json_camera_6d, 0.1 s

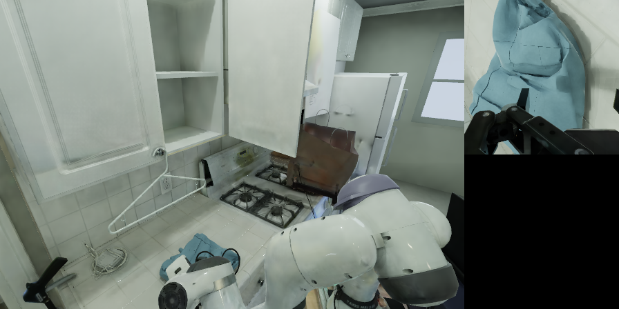R -101 449 771, 7 40 91, -7 92 -39, 87. Camera 777, 0 -92 -38
{"arm": {"position": [-0.101, 0.449, 0.771], "rotation": [0.995, 0.039, -0.094, -0.073, 0.916, -0.395], "gripper": 0.087}}

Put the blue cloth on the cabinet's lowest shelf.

{"arm": {"position": [-0.100, 0.460, 0.795], "rotation": [0.995, 0.040, -0.092, -0.073, 0.915, -0.398], "gripper": 0.087}}
